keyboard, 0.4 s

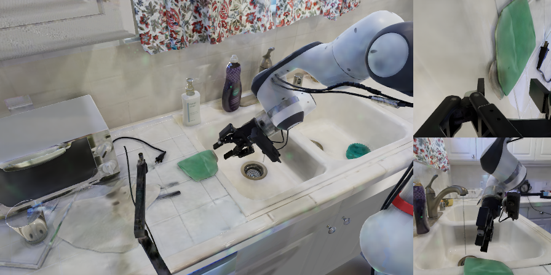R 50 720 782, -78 63 -3, -63 -78 -1, 57. Camera 957, 0 64 77, 100 0 0

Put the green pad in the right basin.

> a12 f10 s1 x4
